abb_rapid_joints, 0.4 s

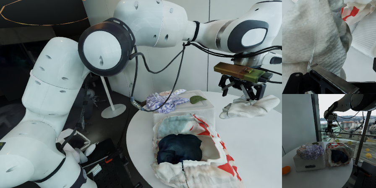R joints -12 42 -7 -65 13 104 -16, 722 -169 256, -1 14 -99, 9 99 14, 88. Camera 190 -397 564, 37 84 -39, 86 -47 -20
MoveAbsJ [-11.7,41.7,-6.5,-64.6,12.7,103.7,-15.6], vmax, fine, tool0;
g_MoveTo 87.7;

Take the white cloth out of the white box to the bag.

MoveAbsJ [-18.2,49.9,-6.7,-52.2,15.7,97.7,-15.4], vmax, fine, tool0;
g_MoveTo 87.8;
